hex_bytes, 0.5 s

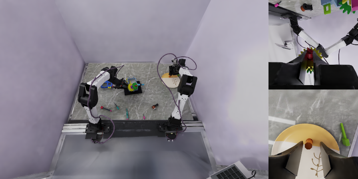R 424 880 759, -13 75 65, 98 -1 21, 44. L -30 739 478, 78 59 -19, 33 -14 93, 13. Camera 937, 1 85 53, 100 -2 0

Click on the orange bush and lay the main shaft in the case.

7F87F28058018018007E8800800800800800800FFF
